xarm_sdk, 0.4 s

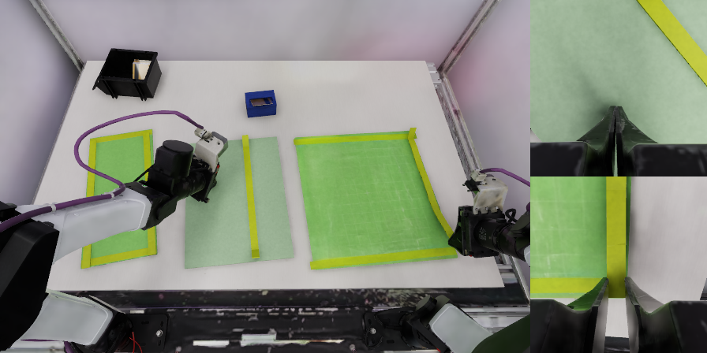R 182 -430 41, 49 4 -87, 9 -100 0, 16. L 339 131 23, 61 -42 -67, -56 -83 0, 0. Camera 3 8 709, 45 -1 -89, -1 -100 1
right.set_servo_cartesian([182.1, -429.8, 41.0, -180.0, -29.3, 5.2])
right.set_gripper_position(164)
left.set_servo_cartesian([338.7, 130.9, 23.4, -180.0, -47.8, -34.1])
left.set_gripper_position(0)

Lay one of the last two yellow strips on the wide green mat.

right.set_servo_cartesian([171.9, -430.8, 41.1, -179.6, -29.4, 5.7])
right.set_gripper_position(5)
left.set_servo_cartesian([327.2, 136.5, 8.0, -180.3, -43.8, -33.9])
